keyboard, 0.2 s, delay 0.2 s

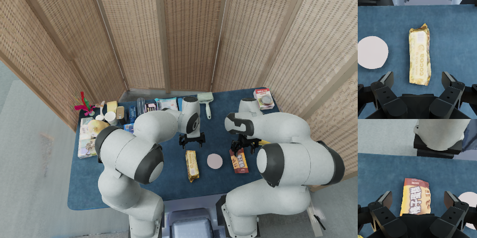R 330 1110 410, 5 85 -52, -98 -4 -18, 85. L 48 1111 455, 4 94 -35, -99 1 -10, 80. Camera 1253, -2 87 50, 100 3 0

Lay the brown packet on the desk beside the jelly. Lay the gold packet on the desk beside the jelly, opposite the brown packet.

R> d1
